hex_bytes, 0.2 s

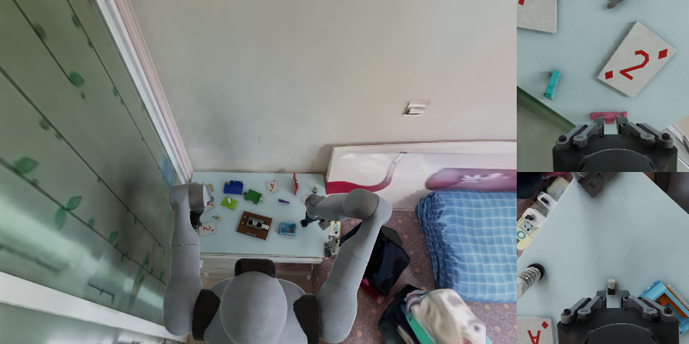R 221 1377 590, -9 99 11, -79 -1 -62, 17. L -377 1376 551, -30 90 -32, 72 -1 -70, 17. Camera 1396, -1 83 56, 100 2 0

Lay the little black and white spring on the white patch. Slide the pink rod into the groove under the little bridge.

7FC7F78008167EF7FBFFF8008008008137FC7F9FFF
